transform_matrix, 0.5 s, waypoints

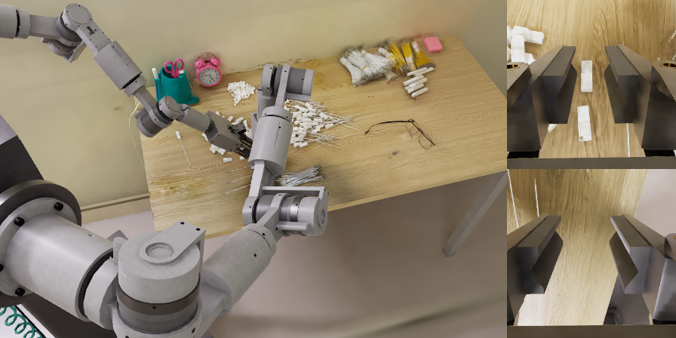R 509 -118 127, 1 0 -100, -31 -95 0, 33. L 595 19 40, 60 -23 -76, -36 -93 0, 19. Camera -33 -652 1188, 40 43 -81, 73 -68 0
right matrix: 0.951 -0.309 0.006 0.509 -0.309 -0.951 -0.004 -0.118 0.007 0.002 -1.000 0.127; gripper: 0.033
left matrix: 0.713 -0.357 0.603 0.595 -0.275 -0.934 -0.228 0.019 0.645 -0.003 -0.764 0.040; gripper: 0.019

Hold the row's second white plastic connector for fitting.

right matrix: 0.953 -0.303 0.000 0.504 -0.303 -0.953 -0.007 -0.118 0.002 0.006 -1.000 0.123; gripper: 0.034
left matrix: 0.713 -0.357 0.604 0.595 -0.275 -0.934 -0.227 0.021 0.645 -0.004 -0.764 0.033; gripper: 0.020
